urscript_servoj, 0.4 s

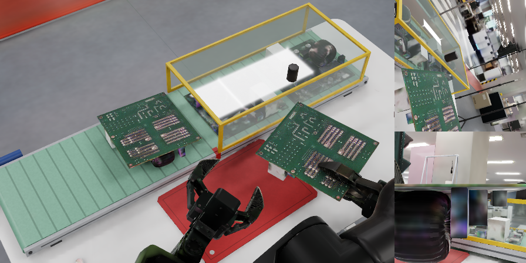R joints 21 -43 48 -118 -104 -35 23, 340 -96 123, 92 40 1, 4 -8 -100, 24. L joints 4 66 -34 -116 23 -20 -8, 390 89 191, 54 -83 -14, -81 -47 -34, 93. Camera -175 512 1128, 57 -32 -76, -49 -87 0
servoj([0.3734, -0.7559, 0.8351, -2.0680, -1.8139, -0.6064, 0.4020]) # right
rq_move(190) # right
servoj([0.0638, 1.1579, -0.5954, -2.0295, 0.3962, -0.3408, -0.1428]) # left
rq_move(0) # left

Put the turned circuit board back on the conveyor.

servoj([0.3295, -0.7304, 0.8981, -1.9225, -1.1822, -0.7811, 0.0552]) # right
rq_move(255) # right
